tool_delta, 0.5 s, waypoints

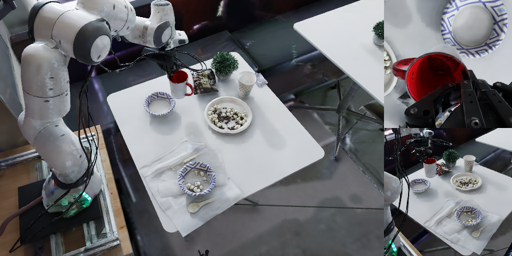R -98 959 967, 5 100 -8, -88 8 47, 5. Camera 1115, 0 82 58, 100 0 0

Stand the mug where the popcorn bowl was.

R619366522498494497495
